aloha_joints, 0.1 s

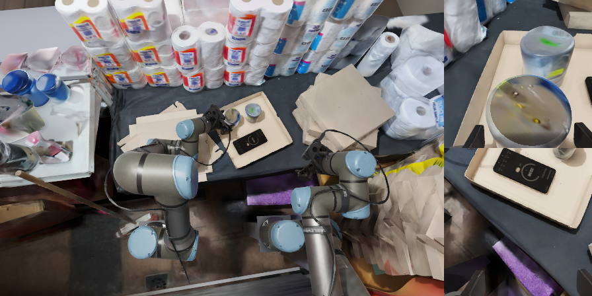R joints -89 -50 -131 -76 100 -49, 278 -362 257, 26 19 -95, 76 -64 8, 88. L joints -96 -119 -124 11 54 38, 558 -81 77, 41 -67 -62, -85 -53 0, 87. Camera 67 0 1205, 29 -4 -96, -4 -100 3
[-1.683, -2.084, -2.159, 0.189, 0.935, 0.662, 0.99, -1.554, -0.865, -2.279, -1.332, 1.747, -0.851, 1.00]

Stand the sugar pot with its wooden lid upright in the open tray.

[-1.671, -2.037, -2.173, 0.149, 0.928, 0.674, 1.00, -1.554, -0.865, -2.279, -1.332, 1.747, -0.851, 1.00]
